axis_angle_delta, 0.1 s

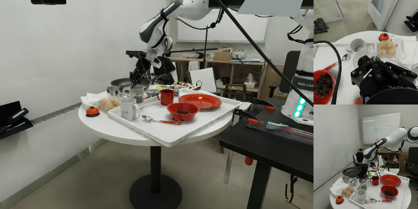R 732 194 136, 3 61 -79, 100 -8 -2, 6. Camera -42 846 408, 63 -69 -35, -74 -67 0

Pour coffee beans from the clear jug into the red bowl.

position: -1.2 -0.2 2.7; rotation: 0.30 0.93 -0.21 2.8; gripper: 0.0
